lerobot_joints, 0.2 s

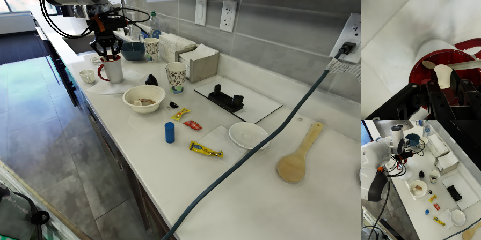R joints 5 27 21 -105 -13 129 -26, 583 261 96, 0 -1 -100, -86 50 0, 18. Camera 80 -399 393, 66 40 -64, 51 -86 0
{"j1.pos": 4.8, "j2.pos": 26.8, "j3.pos": 21.4, "j4.pos": -105.3, "j5.pos": -13.2, "j6.pos": 129.5, "j7.pos": -26.2, "grip.pos": 21}

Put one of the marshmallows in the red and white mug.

{"j1.pos": 4.6, "j2.pos": 28.4, "j3.pos": 21.4, "j4.pos": -105.0, "j5.pos": -13.3, "j6.pos": 130.9, "j7.pos": -27.0, "grip.pos": 21}
